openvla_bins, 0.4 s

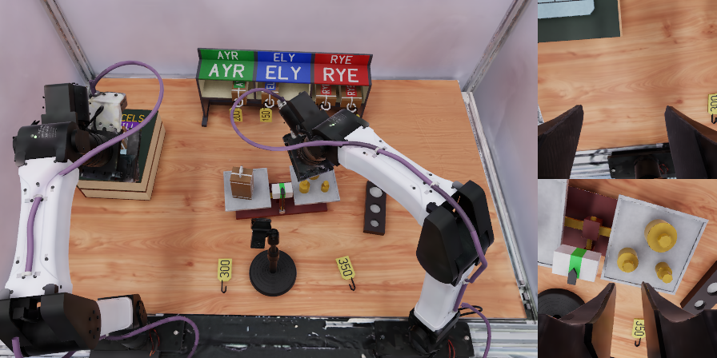R 85 -15 943, -13 9 99, 94 -32 15, 25. L -303 -15 841, 7 0 100, 99 12 -6, 74. Camera 965, 0 -50 -86

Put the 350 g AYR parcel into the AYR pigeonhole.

128 128 128 128 128 128 74 128 128 128 128 128 128 206
